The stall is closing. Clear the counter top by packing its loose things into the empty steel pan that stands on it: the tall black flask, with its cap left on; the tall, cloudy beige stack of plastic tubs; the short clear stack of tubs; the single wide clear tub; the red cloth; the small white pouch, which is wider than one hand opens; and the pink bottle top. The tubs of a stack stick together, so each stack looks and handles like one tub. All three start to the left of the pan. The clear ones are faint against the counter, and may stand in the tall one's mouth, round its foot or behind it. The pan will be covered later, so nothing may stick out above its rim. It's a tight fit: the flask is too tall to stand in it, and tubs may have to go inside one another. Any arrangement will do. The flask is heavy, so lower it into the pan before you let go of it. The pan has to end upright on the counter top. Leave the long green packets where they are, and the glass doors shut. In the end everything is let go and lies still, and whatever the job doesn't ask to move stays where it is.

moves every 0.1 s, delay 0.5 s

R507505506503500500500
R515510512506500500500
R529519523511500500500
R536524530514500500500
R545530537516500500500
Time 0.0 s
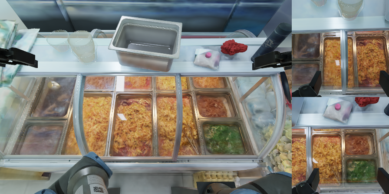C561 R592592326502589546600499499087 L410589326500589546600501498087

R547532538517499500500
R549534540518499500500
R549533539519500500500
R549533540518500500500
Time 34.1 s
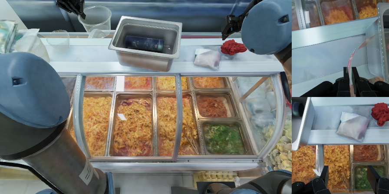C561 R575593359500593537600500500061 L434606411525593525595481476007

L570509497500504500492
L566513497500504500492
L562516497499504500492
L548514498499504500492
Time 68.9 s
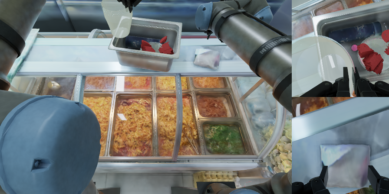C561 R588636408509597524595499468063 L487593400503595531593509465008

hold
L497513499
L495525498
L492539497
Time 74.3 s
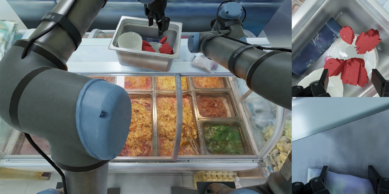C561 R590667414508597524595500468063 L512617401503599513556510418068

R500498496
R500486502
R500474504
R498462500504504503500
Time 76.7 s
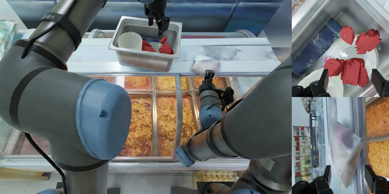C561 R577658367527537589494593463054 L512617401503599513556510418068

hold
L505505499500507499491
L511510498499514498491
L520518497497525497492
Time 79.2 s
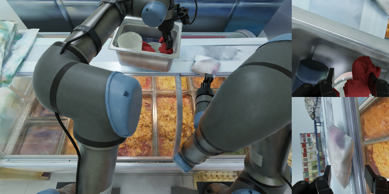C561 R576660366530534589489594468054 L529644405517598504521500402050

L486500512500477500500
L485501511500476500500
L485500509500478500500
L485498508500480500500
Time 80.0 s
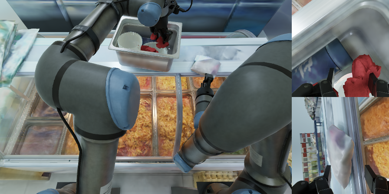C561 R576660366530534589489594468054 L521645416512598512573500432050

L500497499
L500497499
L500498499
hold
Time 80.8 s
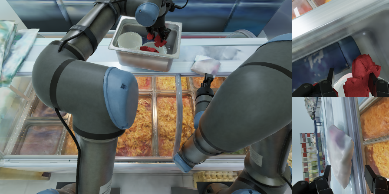C561 R576660366530534589489594468054 L517644417510598515582500442050

hold
hold
hold
hold
L496500502499495500491
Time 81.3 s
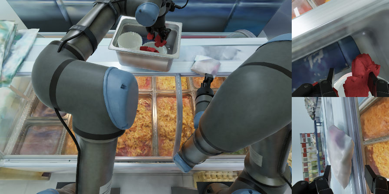C561 R576660366530534589489594468054 L517644417510598515582500442050

L492500503499489500491
L488500504499484500491
L486502503499482501500
L485501502500482501500
L484500502500482500500
L485500501500483500500
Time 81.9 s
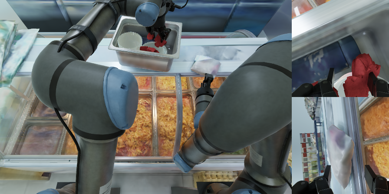C561 R576660366530534589489594468054 L517644417510598515584500445046

L487500501500484500500
L492500500500490500500
L496500500500496500500
hold
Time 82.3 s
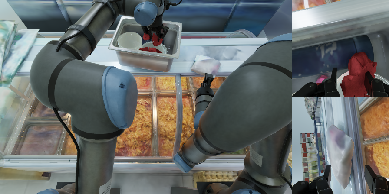C561 R576660366530534589489594468054 L512644418506599516594500465041

hold
hold
hold
R502500512498507501500 L500492499
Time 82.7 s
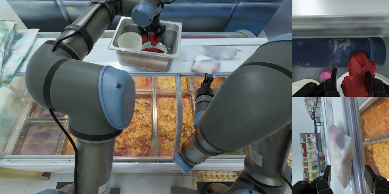C561 R576660366530534589489594468054 L509644418503599517598500481041

R505500523497515502500 L501484498
R508500530498517502500 L501476497
R509503527498514501500 L502475496
R510506523499507501500 L501469495
R510507520499503501500 L501464495
R510509518 L500459495
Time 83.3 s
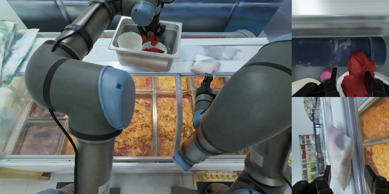C561 R577661368534535587488594467054 L508643418503599516598500481041

R509509518 L501458495
R505506511 L501462496
R502503505 L501467496
R499501500500500500460 L500482498
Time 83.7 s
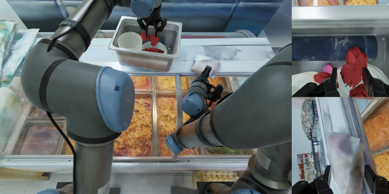C561 R580662377547538580481593467054 L509633417503599516598500481041

R499501500500500500460 L500494499
R499500500500500500460
R500501500500500500464
R500500500500500500473
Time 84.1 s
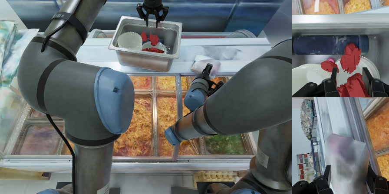C561 R583664383547538580481592467054 L509618415503599516598500481041

R500500500500500500473
R500500500500500500473
hold
hold
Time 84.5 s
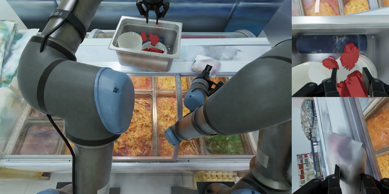C561 R583664383547538580481592467027 L509615414503599516598500481041

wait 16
R500489499 L494500491504501498520
R500477497 L488500483507502497520
R499462495 L476498465513504495519
R498456494 L470495457517505493508
R491448500495494496490 L464496446521507492500
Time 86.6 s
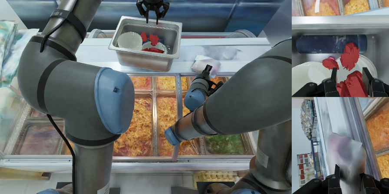C561 R583664383547538580480592467026 L509615415503599516598500481041

R486444505490488493490 L462496445523507491500
R479438511485481490490 L459502445524507491500
R477435513484480490490 L457506447525507490500
R475432515483480490490 L456515452526508490500
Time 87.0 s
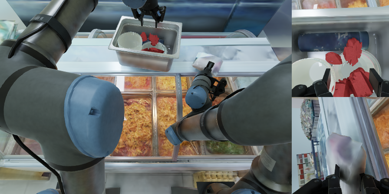C561 R583656382547538580481592467026 L503616407508596527598498478061

R475432515483480490490 L455521456527508490500
R476433515483480489490 L454532463527508490500
R475433514483479489490 L454537468527508490500
R473435516481479488490 L457540474525507490500
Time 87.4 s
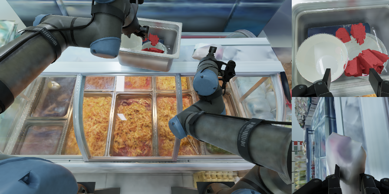C561 R577636384537546581496588452026 L489616387522583552595495468061

R471437517480477488490 L459540477523507491500
R468453519479476487490 L468533482518505493500
R467469519478474487490 L476526486514504495500
R468489518477474486490 L489513493507502497500
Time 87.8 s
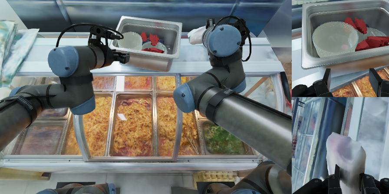C561 R568611389524560576522573436026 L473625372538557573590496457061

R471498517477473486490 L495506497
R471511517477474485490
R470516518477473486490
R469522518477474486490
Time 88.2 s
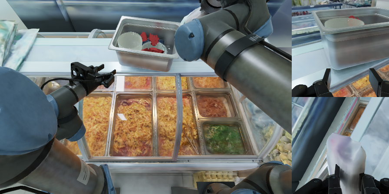C561 R556591396513576564552549430026 L459639364549530582586500449061

R468524518477473486490
R472524517478475486490
R476524515479476487490
R487526511484487492490
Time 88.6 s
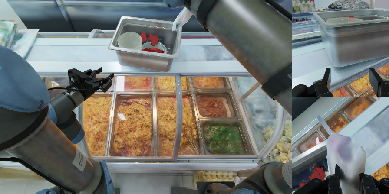C561 R545592402510590542581517443026 L457641363550526582585500448061

R494529508488496495490
R500519504494502498490
R500507502
hold
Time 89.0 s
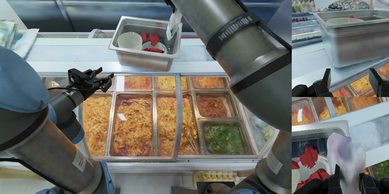C561 R534601408517597518595488473026 L457641363550526582585500448061

hold
hold
R503511504497500497490
R505522506494501493490
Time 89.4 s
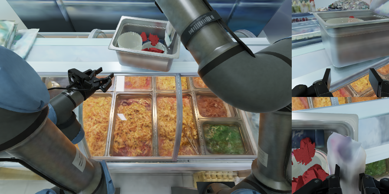C561 R532609411522597506596479482026 L457641363550526582585500448061

R506533508492502490490
R505535507492502491490
R503535505494501495490
R502533503497501498490
R502530501
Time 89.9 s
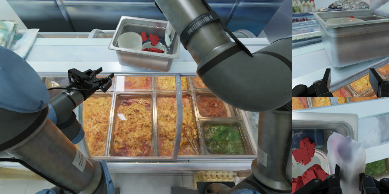C561 R532611411524597504596477482026 L457641363550526582585500448061

R501526501
R501521500
R501518500
R501517499
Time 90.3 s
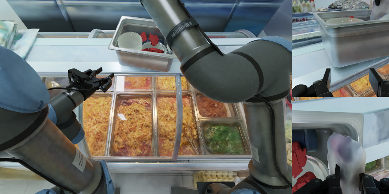C561 R534624414533594495593466483026 L457641363550526582585500448061

R500517500
R500511500
R500503500
R501500499499500500514
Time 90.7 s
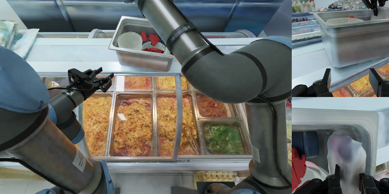C561 R534633414533594494592466482026 L457641363550526582585500448061

R501500499499500500510
R500500500499500500510
hold
hold
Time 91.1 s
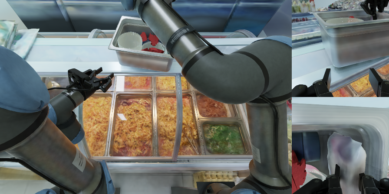C561 R534639414533594494592466482026 L457641363550526582585500448061

hold
hold
hold
hold
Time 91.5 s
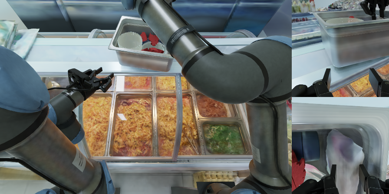C561 R534638414533594494592466482036 L457641363550526582585500448061

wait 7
R499488500
R497477500
R496466498501500501500
R495464496
R499457485511498507500
R502451477521496514500
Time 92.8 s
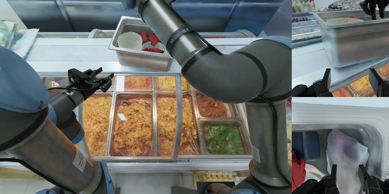C561 R534638414533594493592466483035 L457641363550526582585500448061

R518456460521494514525
R529461455514494510525
R541471450508494506525
R544473450508494505511
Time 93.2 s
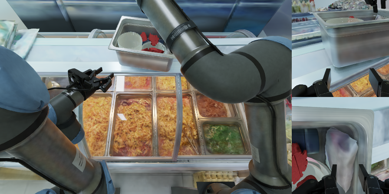C561 R533627413532595495593468482035 L457641363550526582585500448061

R545476450507494505500
R545476450507494504500
R545476450507494505500
R545476450507494504500
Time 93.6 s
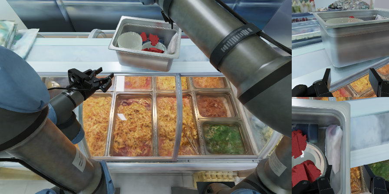C561 R540612399517597518598486484055 L457641363550526582585500448061

R542477453506494505500
R540478455506495504500
R531483465505496503500
R524487472504497502500
